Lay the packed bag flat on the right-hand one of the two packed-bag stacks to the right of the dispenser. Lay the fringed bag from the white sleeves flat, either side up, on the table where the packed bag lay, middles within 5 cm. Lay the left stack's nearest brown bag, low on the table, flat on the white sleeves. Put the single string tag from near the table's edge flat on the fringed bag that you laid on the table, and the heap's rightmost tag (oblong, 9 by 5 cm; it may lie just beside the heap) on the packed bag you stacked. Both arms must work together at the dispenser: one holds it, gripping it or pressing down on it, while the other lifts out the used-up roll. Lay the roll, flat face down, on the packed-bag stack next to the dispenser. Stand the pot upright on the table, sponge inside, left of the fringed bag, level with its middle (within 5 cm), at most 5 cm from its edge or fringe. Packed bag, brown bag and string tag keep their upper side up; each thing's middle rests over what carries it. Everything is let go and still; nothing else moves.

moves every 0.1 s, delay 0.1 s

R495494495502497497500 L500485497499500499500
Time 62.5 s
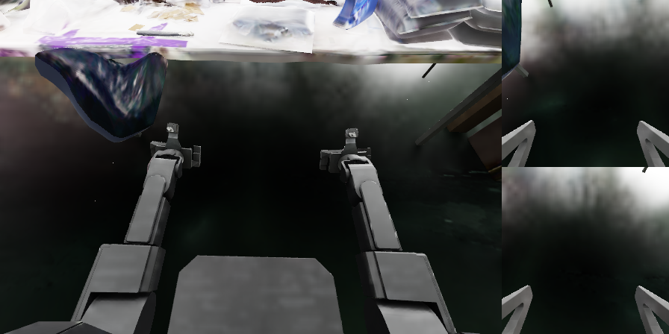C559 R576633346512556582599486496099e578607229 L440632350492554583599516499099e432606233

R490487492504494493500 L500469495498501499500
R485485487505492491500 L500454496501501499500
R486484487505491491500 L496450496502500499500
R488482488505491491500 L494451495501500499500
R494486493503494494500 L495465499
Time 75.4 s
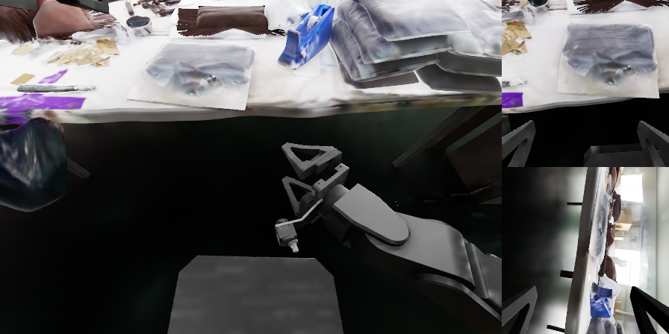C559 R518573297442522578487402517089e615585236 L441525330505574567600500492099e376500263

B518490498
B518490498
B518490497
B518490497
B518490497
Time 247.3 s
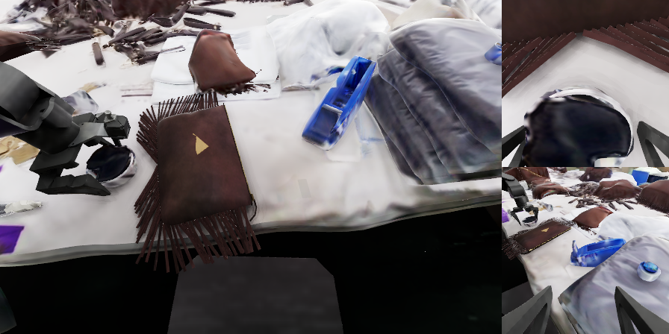C558 R601521290421530553556500583059e641517193 L432583297517599501513499401099e368506252

L506495488
L505496488
L504496492
L503497496
L502488501
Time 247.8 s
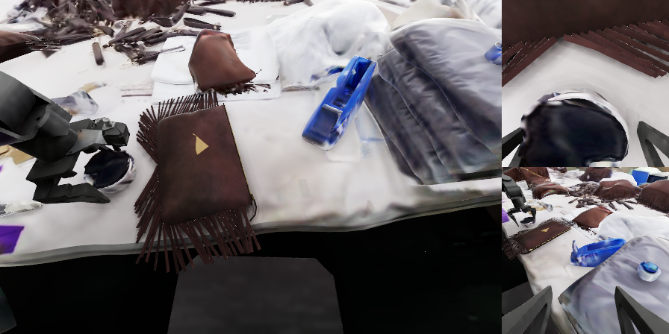C558 R601521290421530553556500583059e641517193 L433582293518598501512499401099e368506250

L502478503
L502469506
L500467509504501499500
L496461508503500499500
L493454510503500500500
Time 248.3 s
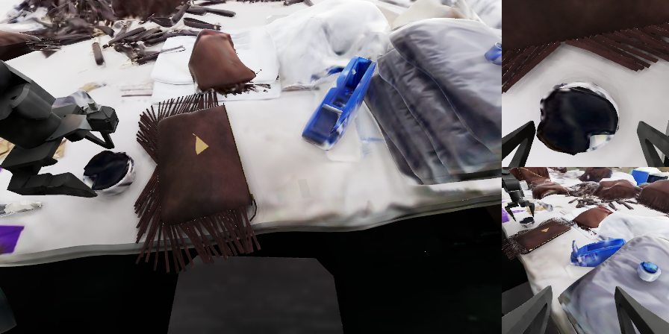C558 R601521290421530553556500583059e641517193 L433571292517598497510495401099e367505248

L490449514505499500500
L490449513505499500500
L490453512505499500500
L492456511505499500500
L495472508504500500500
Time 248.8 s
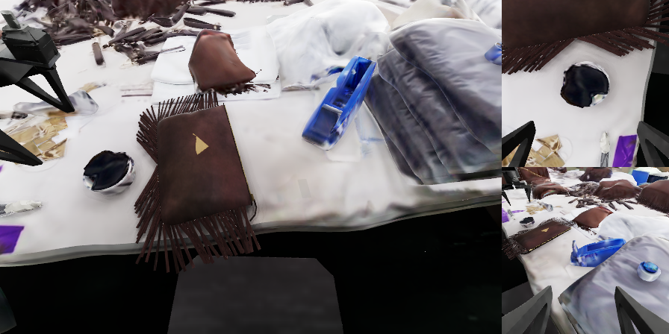C558 R601521290421530553556500583059e641517193 L429550296517599498511496401099e367502244

L499486506504500500500
L501494503
L502495502
L502495502
L502495502
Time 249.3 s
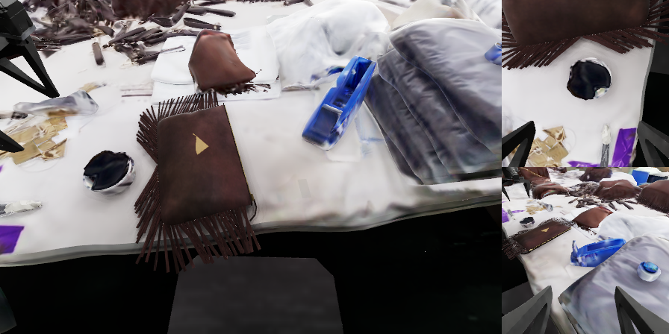C558 R601521290421530553556500583059e641517193 L428548297517599500511498401099e367501243

L501495502
L501496501
L501497501
L500498500
hold
hold
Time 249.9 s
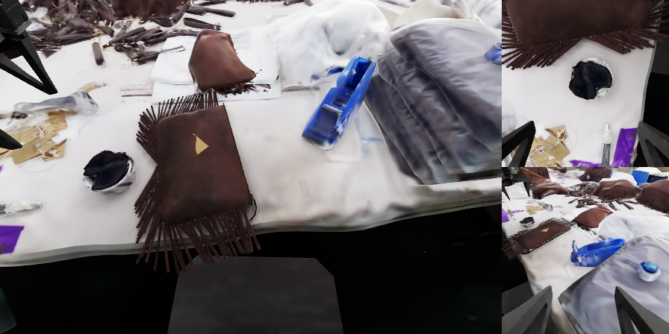C558 R601521290421530553556500583059e641517193 L428547297517598501511499401099e367501243

hold
hold
hold
hold
hold
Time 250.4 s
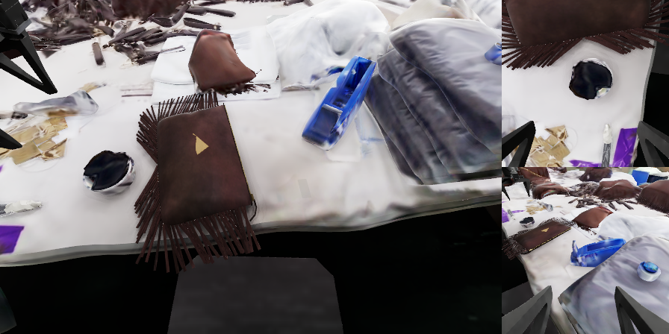C558 R601521290421530553556500583059e641517193 L428547297517598501511499401099e367501243

hold
hold
hold
hold
hold
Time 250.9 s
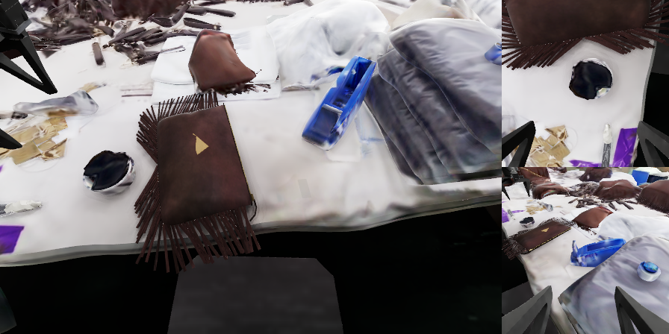C558 R601521290421530553556500583059e641517193 L428547297517598501511499401099e367501243

done
